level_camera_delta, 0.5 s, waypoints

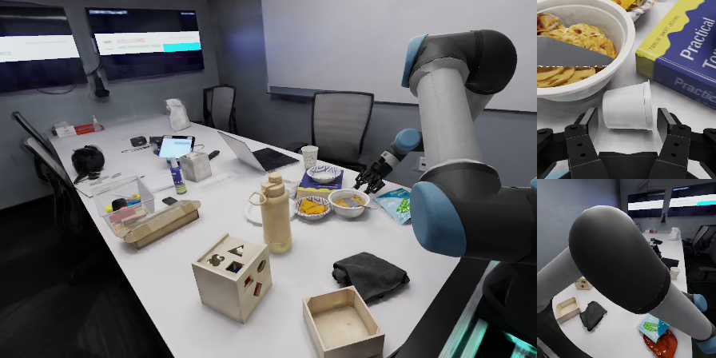R 330 555 999, -72 67 -20, -26 0 96, 54. Camera 589, -4 42 91, 100 9 0

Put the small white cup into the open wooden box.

R488510496500500500473
